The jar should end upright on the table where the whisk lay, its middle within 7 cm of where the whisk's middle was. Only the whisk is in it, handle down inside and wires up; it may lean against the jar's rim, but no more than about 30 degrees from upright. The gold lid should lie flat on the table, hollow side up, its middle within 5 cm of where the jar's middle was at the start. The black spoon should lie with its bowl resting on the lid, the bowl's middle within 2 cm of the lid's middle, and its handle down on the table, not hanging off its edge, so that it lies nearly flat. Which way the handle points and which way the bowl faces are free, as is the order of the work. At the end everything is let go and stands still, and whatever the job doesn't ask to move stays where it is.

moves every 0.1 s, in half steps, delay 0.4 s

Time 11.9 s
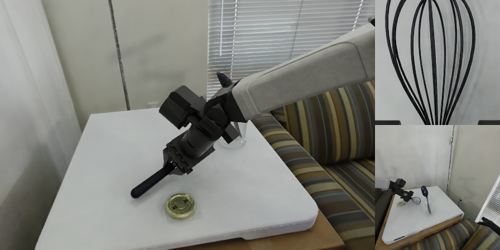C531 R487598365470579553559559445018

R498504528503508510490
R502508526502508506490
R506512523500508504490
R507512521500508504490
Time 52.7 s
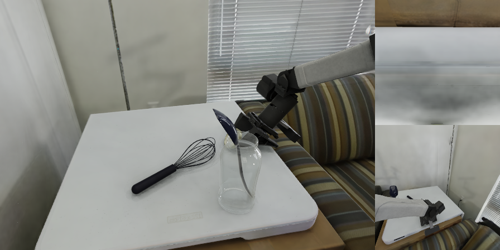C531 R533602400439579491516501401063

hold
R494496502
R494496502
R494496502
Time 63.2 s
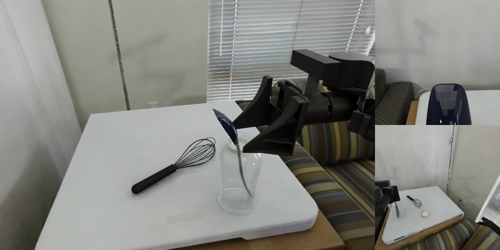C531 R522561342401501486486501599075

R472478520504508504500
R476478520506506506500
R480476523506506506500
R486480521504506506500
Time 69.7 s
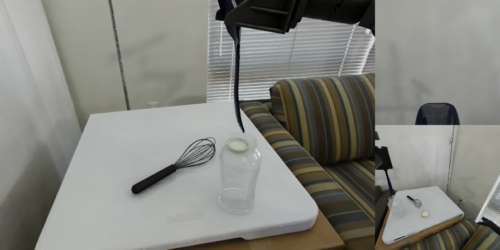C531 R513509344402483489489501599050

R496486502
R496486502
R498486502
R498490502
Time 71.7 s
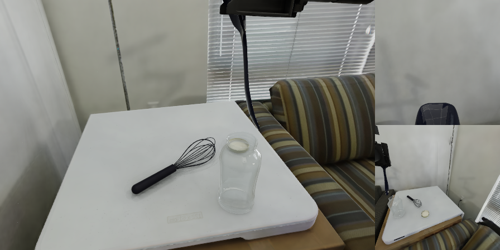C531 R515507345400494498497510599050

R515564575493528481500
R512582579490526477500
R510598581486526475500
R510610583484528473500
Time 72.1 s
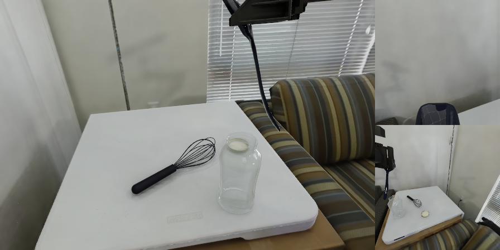C531 R518512351401507511512516598050

R512612581484528473500
R512610581484526473500
R511584563489520481500
R511586563489520481500
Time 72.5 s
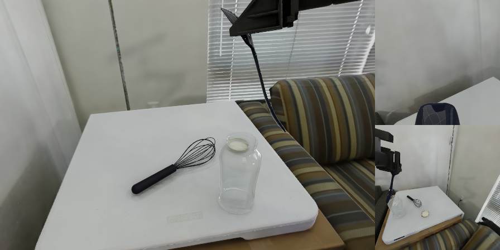C531 R521520361405518524527518595050

R513594563488522479500
R515610569484524475500
R516598557486520479500
R518600555486520479500
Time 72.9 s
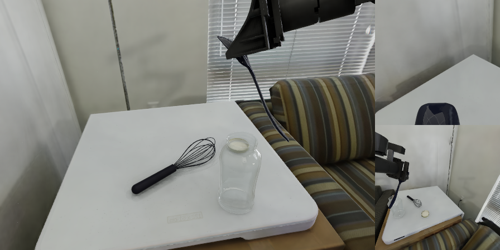C531 R522530369410530532539520590050

R518600557486522477500
R519608566484526475500
R523622566482528473500
R527628564480530472500
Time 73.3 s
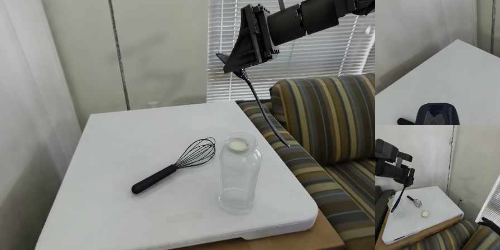C531 R523539375416539538548521585050

R528622558480530474500
R530620556480530474500
R532620555480532472500
R531612548482530475500
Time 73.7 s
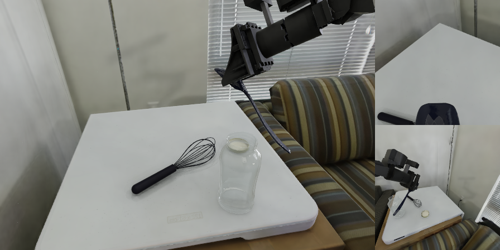C531 R524551382426552543559519578050

R535618545480532474500
R537622543478534472500
R533608539480530476500
R540614535480532472500
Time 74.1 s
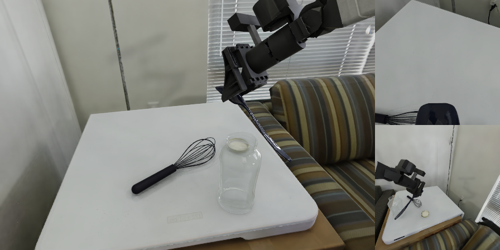C531 R526563389439564547571516569050

R544618531478536470500
R536600527484530477500
R539604521486528479500
R539604515484526479500
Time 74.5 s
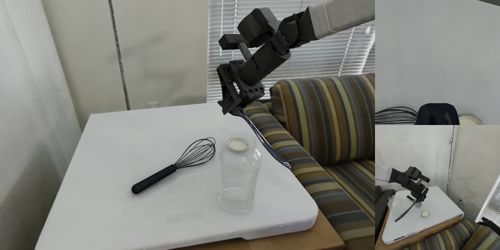C531 R529573393453574548579512560050

R535596513485524481500
R531598510487520485500
R528592506491514489500
R526588504491512491500
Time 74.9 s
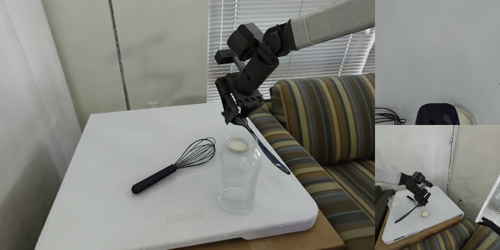C531 R532583396470583548588505548050

R526584502491510491500
R524578500490508493500
R522576500490508493500
R520572501492506495500
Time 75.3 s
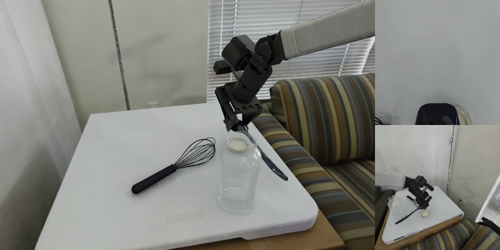C531 R534590397477585547591501542050

R522576500492506495500
R522578498490506493500
R529584492489506491500
R529586490489506491500
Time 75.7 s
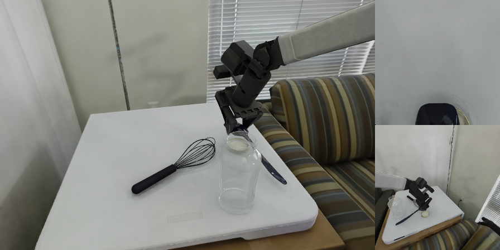C531 R534593397478585547591501540050

R529580492489506491500
R529576490489506491500
R529576490487506491500
R529576488487506491500
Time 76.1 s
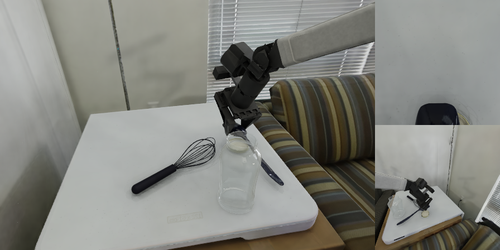C531 R533594398478585548592501540050

R529574490488506493500
R525560492490504493500
R519538493492504495500
R512520495
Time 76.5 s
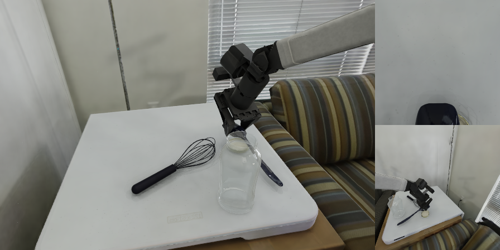C531 R533594399478584549592501540050

R507510492
R505508492
R505508492
R502506494
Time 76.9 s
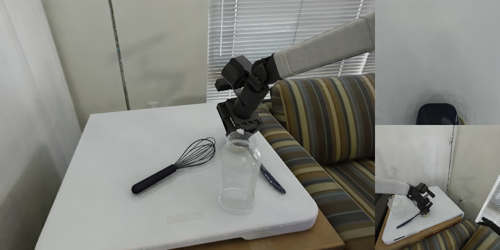C531 R536602398481587546593500538050

R500504496
R500502496
hold
hold
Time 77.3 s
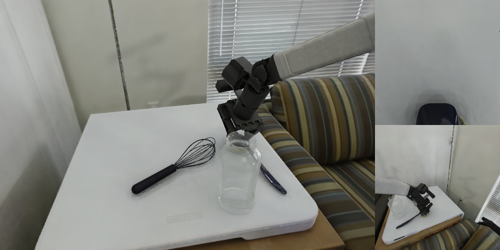C531 R537603398482587545593500537050

hold
R498500500500498500521
R498500500500498500521
R498500500500498500513
hold
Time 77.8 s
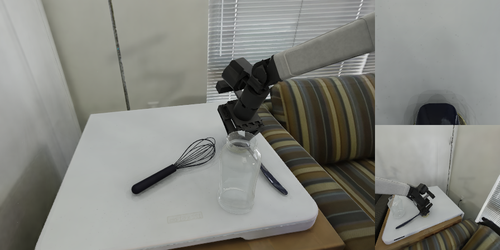C531 R537603397482588545593500537050

hold
hold
hold
R498494498
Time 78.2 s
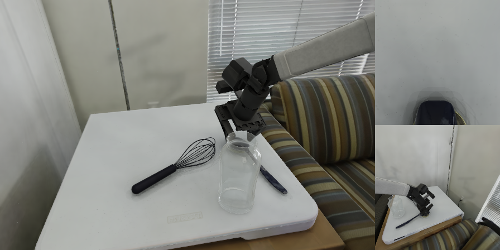C531 R537603397482588545593500537069

R500486496
R503464490
R503442484
R496408476501506508500
R482366477505512518500
R470362494510512523500
R451364490508520531500
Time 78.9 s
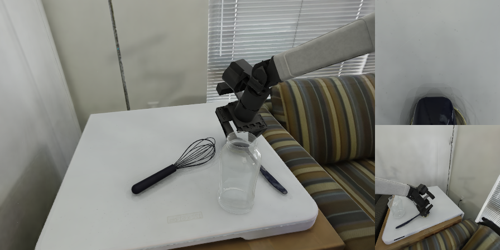C531 R539605395484589542593499537069

R444382474499526534500
R439404461491534537500
R429410463489538541500
R424416468487542541500
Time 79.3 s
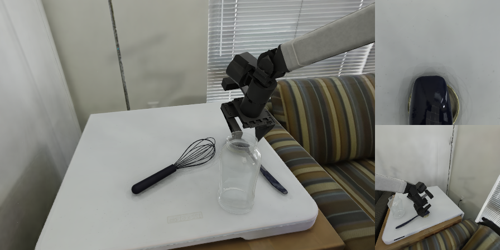C531 R541599391487591540594499534069

R422420474487544543500
R413418486489544545500
R408420493489544545500
R408428495487544543500
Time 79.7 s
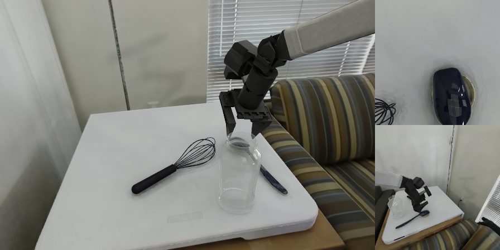C531 R535591386482591537598512517069

R412446492485544541500
R417468486479544537500
R421486482475544534500
R425490482473544534500
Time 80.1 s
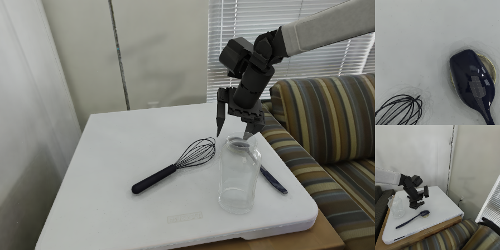C531 R526587382476591534596527494069

R427486481473544534500
R429476483476544532500
R433470485480540531500
R441466488484532527500
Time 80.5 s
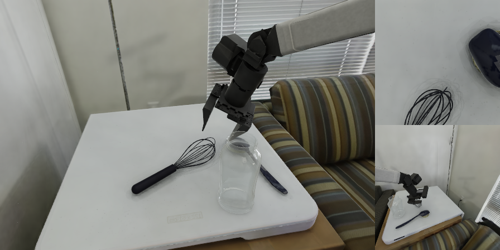C531 R517585380470590531587539470069

R449468488486528525500
R459472489486524521500
R465476485487520517500
R469480482487518515500
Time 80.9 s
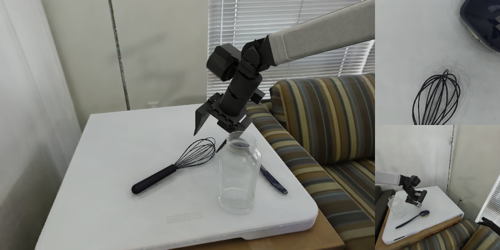C531 R510587377467591526575542448069

R473482482491514513500
R477482480491512511500
R480480478489512511500
R481472487493510512500
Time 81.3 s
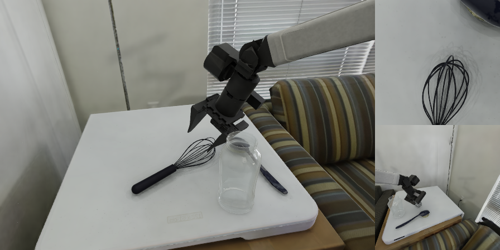C531 R506586376463590525565544438069

R481470491497506510500
R482466493501504508500
R482466495501502508500
R482466495501500508500
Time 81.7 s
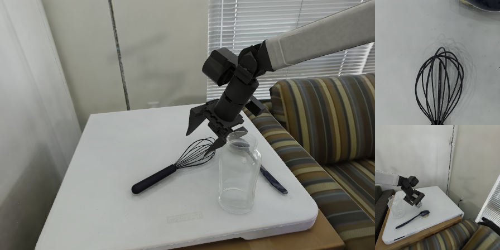C531 R505587374463590522559542431069

R484466495503500508500
R484466495503500508500
R490468497504500506500
R494468500
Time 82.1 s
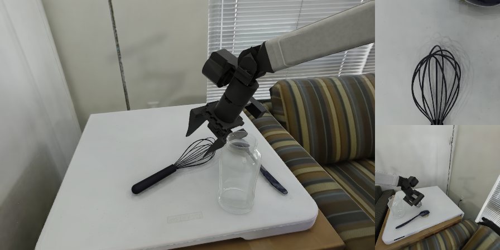C531 R504587374463590522557541429069

R496468504
R498476506
R500488504
hold
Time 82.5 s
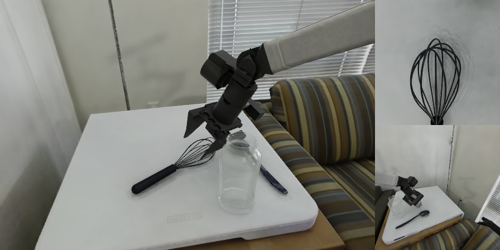C531 R503587372461590521557541429069

R502508500
R502508500
R502506500
R502506500
